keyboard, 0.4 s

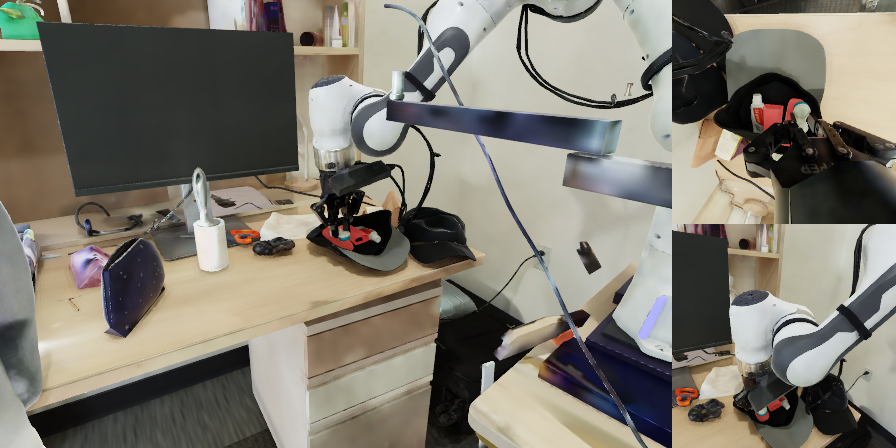R 13 373 906, 9 98 16, -82 16 -54, 28. Camera 446, 0 37 93, 100 0 0

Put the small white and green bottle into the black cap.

> a6 f8 w5 x28
